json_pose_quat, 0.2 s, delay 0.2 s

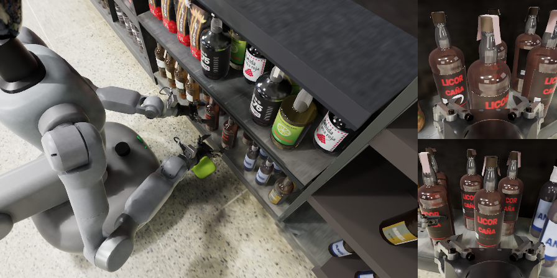R 478 -201 249, 88 17 -43, 19 -98 0, 96. L 550 -44 235, 82 -36 -44, -41 -91 -1, 96. Camera 86 -652 1302, 30 40 -87, 80 -60 0
{"right": {"position": [0.478, -0.201, 0.249], "rotation": [0.052, -0.843, -0.083, -0.529], "gripper": 0.096}, "left": {"position": [0.550, -0.044, 0.235], "rotation": [0.107, 0.829, -0.180, 0.518], "gripper": 0.096}}

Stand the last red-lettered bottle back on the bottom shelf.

{"right": {"position": [0.476, -0.204, 0.256], "rotation": [0.051, -0.840, -0.082, -0.535], "gripper": 0.097}, "left": {"position": [0.482, -0.014, 0.256], "rotation": [0.110, 0.825, -0.177, 0.525]}}
